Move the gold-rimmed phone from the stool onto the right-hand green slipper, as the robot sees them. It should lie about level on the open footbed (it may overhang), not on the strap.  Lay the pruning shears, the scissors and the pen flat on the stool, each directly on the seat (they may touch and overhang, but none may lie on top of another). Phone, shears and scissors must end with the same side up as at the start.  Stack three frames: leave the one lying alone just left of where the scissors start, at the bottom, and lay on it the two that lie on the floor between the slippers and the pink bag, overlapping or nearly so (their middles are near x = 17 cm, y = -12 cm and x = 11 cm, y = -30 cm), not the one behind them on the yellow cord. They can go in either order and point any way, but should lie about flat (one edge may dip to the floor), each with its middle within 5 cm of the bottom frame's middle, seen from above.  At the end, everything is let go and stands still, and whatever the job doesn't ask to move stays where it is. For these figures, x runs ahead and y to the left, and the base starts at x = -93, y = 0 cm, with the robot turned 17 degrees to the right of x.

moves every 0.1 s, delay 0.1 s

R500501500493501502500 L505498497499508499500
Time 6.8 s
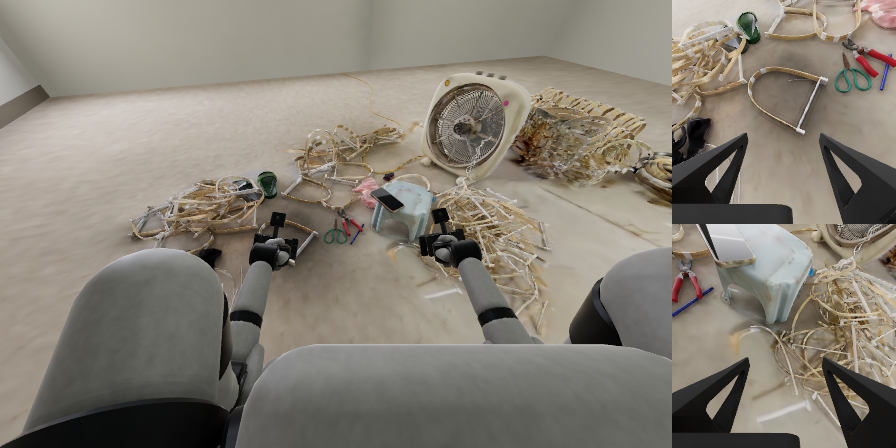C546 R578658384513566574597477503089e568605267 L443661382491568573598517495089e449606265

R501502498486502504500 L510497493497516498500
R500496503484502505500 L508494491497519498500
R499495505484502505500 L506496489496518499500
R498497504484502505500 L508495490496519499500
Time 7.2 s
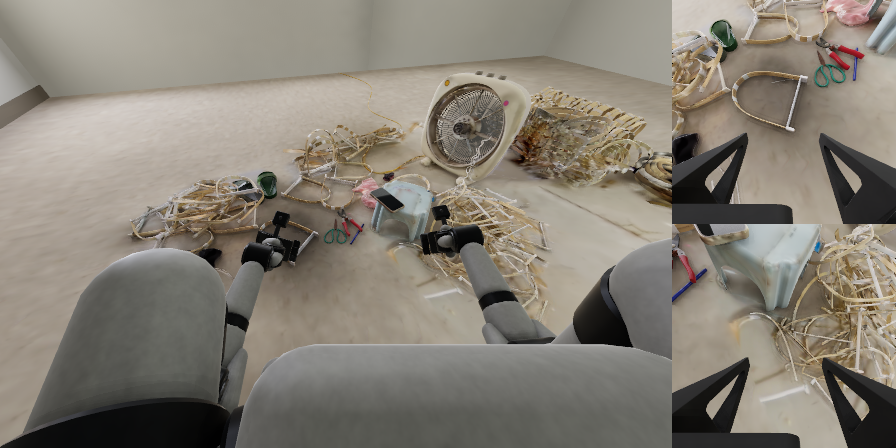C546 R588659381513580559598481505089e577601273 L456659380509570571596514474089e450604263

R498497503484502506500 L510493492497519498500
R497496503484502506500 L508492493498519498500
R497495504485502505500 L509492493497519498500
R496495505485502505500 L509493492497519499500
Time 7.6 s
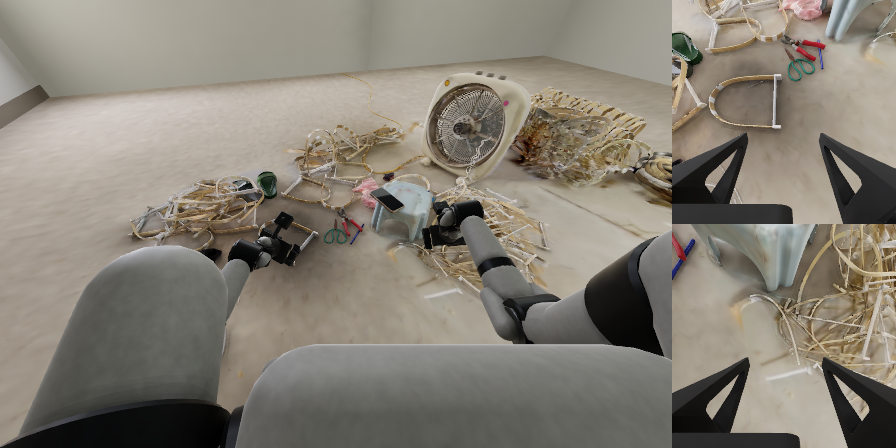C546 R589659380508593537599489504089e576590287 L461658376530573562585509448089e440598262

R495496504484502505500 L509492493498519499500
R495494504484501505500 L508494492497519498500
R492489505489500505500 L507495492496519498500
R488490510495499504500 L500500495498510500500
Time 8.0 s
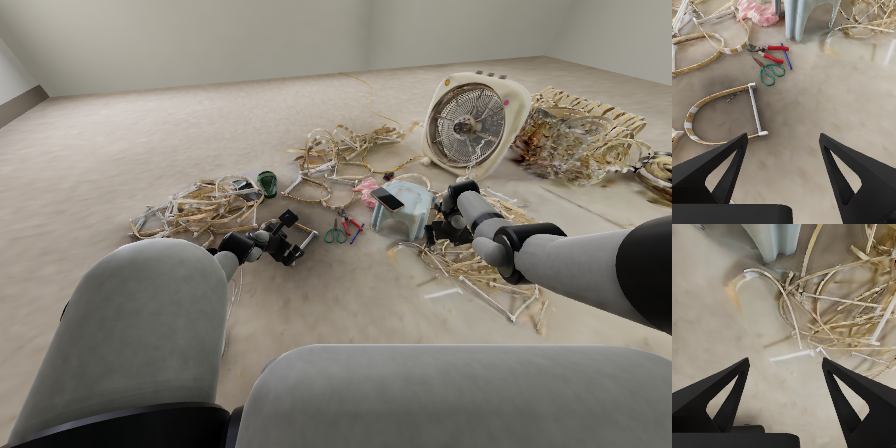C546 R590659378504599513600496502089e571572303 L466653372548574547567503426089e433593264

R490502510496500503500e479519509 L500502499
R497509503496501502500e483521507 L503504496499508499500
R496509501e487515504 L505502493497515499500
R493505503e489508503 L507497494498519500500
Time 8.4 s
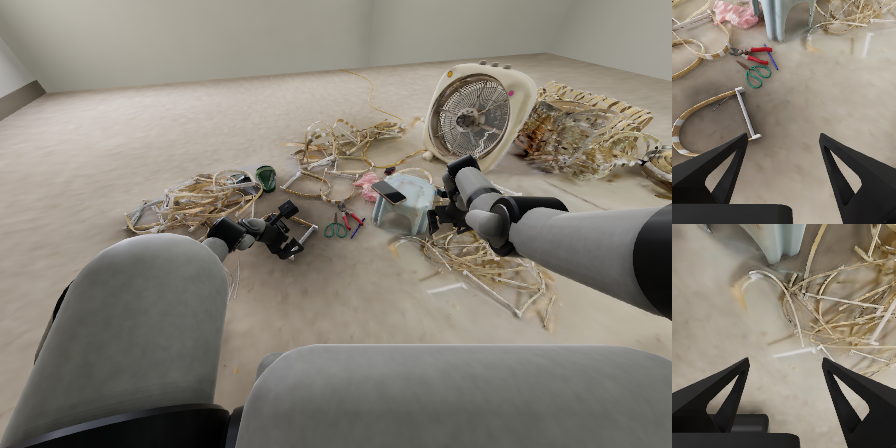C546 R590648381501600508600499503089e568563309 L470644371555574538557500418089e429587266

R492503504 L511495494500520501500e496488511
R493502502 L508497493500519502500e499486510
R497501501 L504496493500518503500
L505494494500518503500
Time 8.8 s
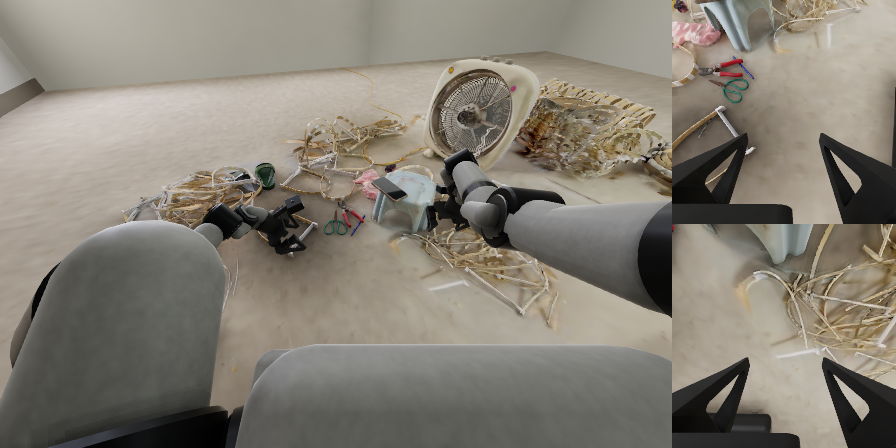C546 R587644381499600508600501502089e565560308 L475636366564574520530500405089e425580270

L507494493500518502500
L507495494500518502500
L510495494500519502500
L512494494500519501500
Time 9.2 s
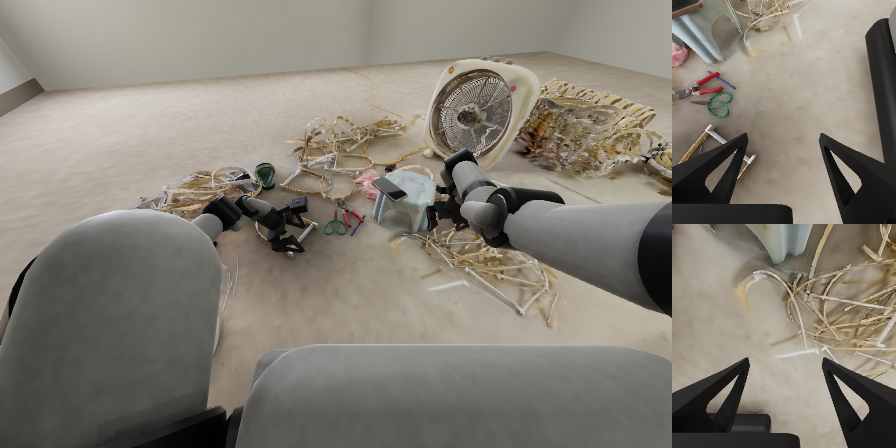C546 R588644381500600508600500502089e565560308 L478634363564577502502501400089e426576274

L511493495500519501500
L509494495500517501500
L509495496500514501500e509489514
L507497497500511501500e508487513
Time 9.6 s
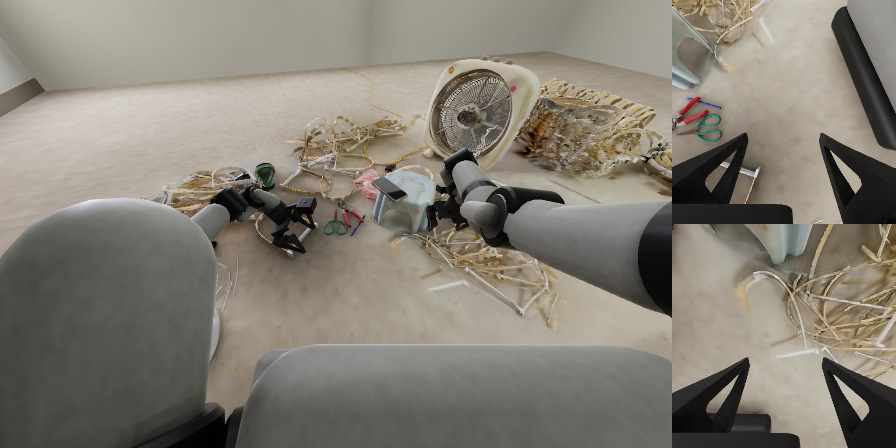C546 R588644381500600508600500502089e565560308 L482632360561578485476501403089e429574280

L502497500500506500500
Re496503498 L503496501500505500500
Re495503498 L504498498499507500500e507490509
R497501501 L506497498500509500500e508487511
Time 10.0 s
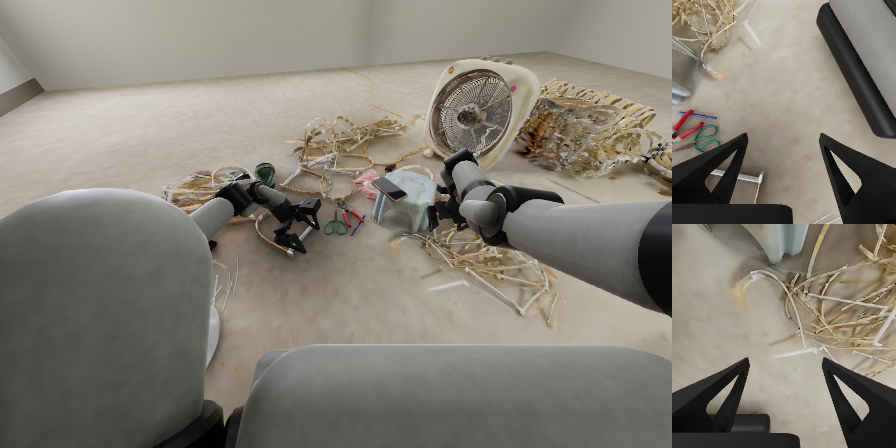C546 R588644381501600507600499502089e564560309 L484631358557579478464500407089e430571283

R497501501 L505495499500509500500
R500502499 L504495501500505500500
R502502498 L502498501
R501501499 Le502494501
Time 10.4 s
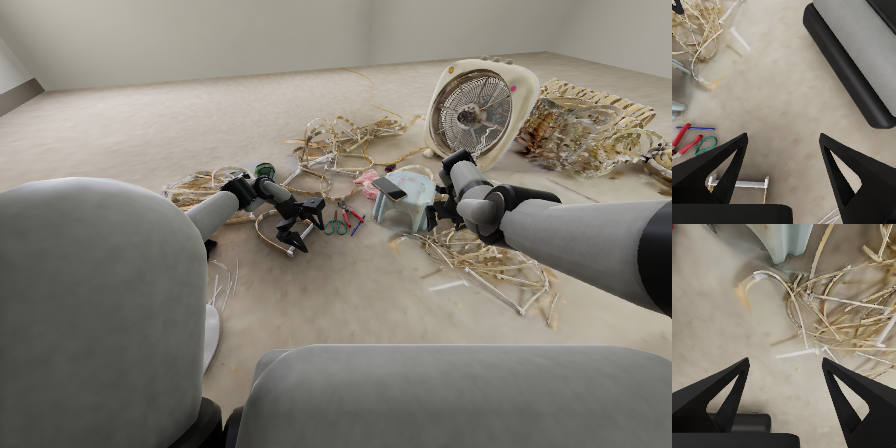C546 R587644381500600507600500502089e563560309 L486629357555579472455500411089e432568287

L499502500e502494501
Re501504497 L498500502
Re501504497 L497500503
R502501498 L498501501
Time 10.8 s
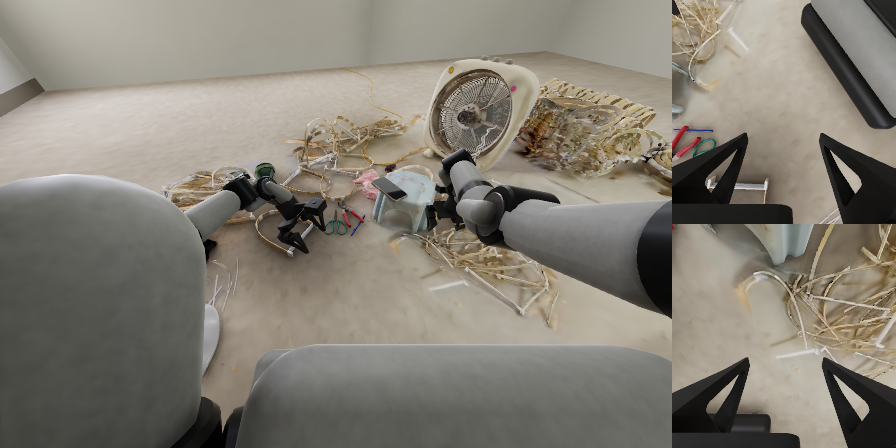C546 R587644382500600508600500503089e563560309 L487630357554579471454499411089e432567287

R503502497 L498501501
hold
hold
R501501498
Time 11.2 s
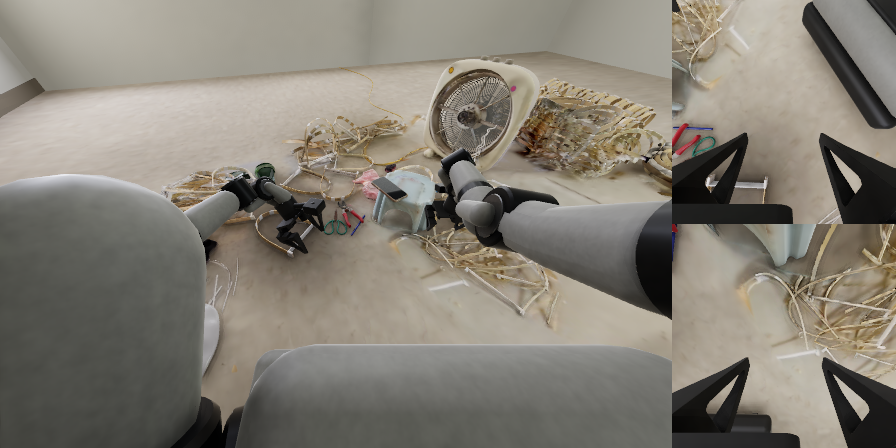C546 R587644381500600508600500503089e563560309 L486630357554579472455499411089e432567287

hold
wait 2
B505502496
B509504491
B514505489
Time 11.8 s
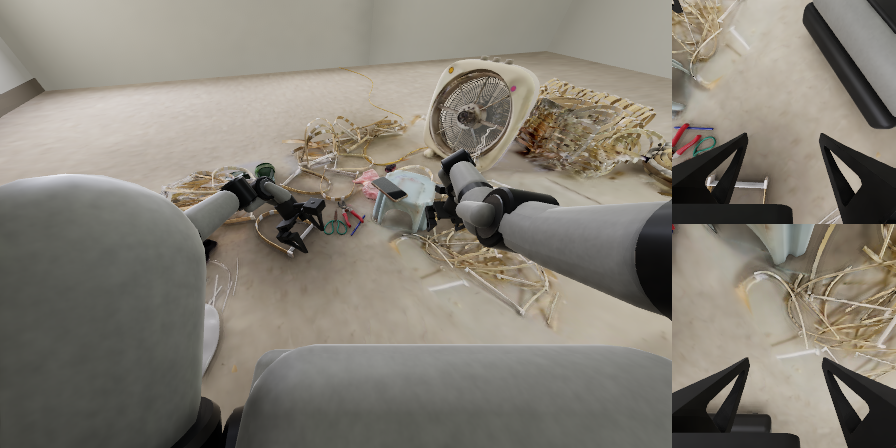C546 R587644381500600508600500503089e563561309 L486630358554579472455499411089e432567288

B517506487
B518507486
B518507486
B518507486
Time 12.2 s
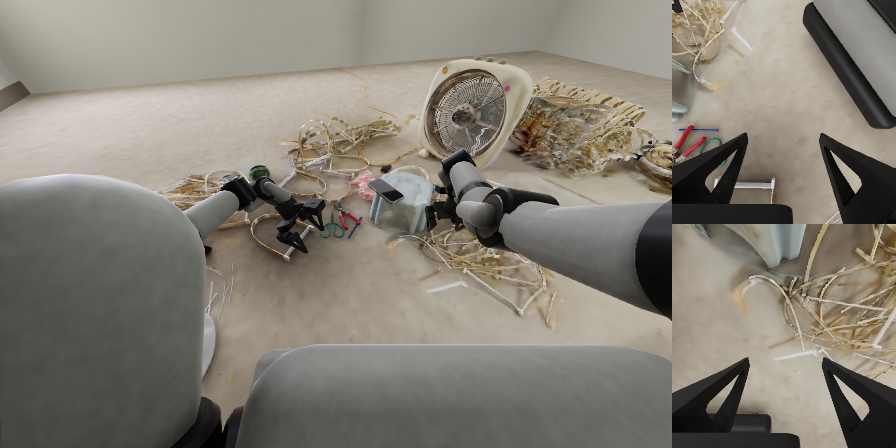C546 R588643381500600508600500504089e565559309 L487629357555579473456499410089e434565286

B518507486
B518507486
B518508486
B517508487
